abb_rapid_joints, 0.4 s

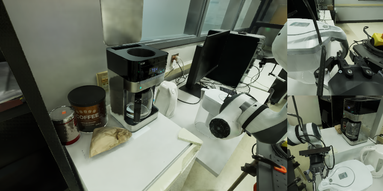R joints -11 28 10 -144 -71 107 -6, 305 -202 175, -29 -86 -41, -95 32 1, 33. Camera 436 523 645, 46 -70 -55, -81 -59 8
MoveAbsJ [-10.7,28.3,9.8,-143.5,-71.4,107.0,-6.1], vmax, fine, tool0;
g_MoveTo 32.9;

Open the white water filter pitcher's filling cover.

MoveAbsJ [-12.5,3.3,14.1,-155.8,-65.4,116.5,-14.9], vmax, fine, tool0;
g_MoveTo 32.8;
